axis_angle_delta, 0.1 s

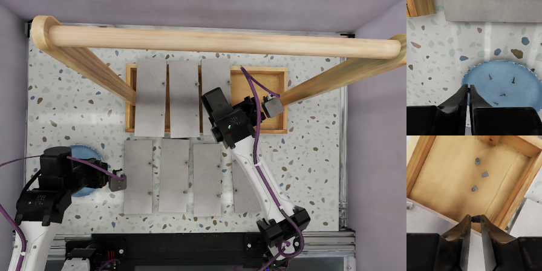R 448 -194 122, 34 -61 -72, -90 -44 -4, 12. L 310 271 108, 25 -29 -92, -96 4 -27, 5. Camera 378 -20 900, 1 -6 -100, -2 -100 5

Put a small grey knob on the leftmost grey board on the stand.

right position: 1.3 3.0 2.7; rotation: 0.00 -0.44 0.90 9.9; gripper: 0.7
left position: 3.7 -1.8 3.1; rotation: -0.71 -0.61 0.35 12.7; gripper: 0.0
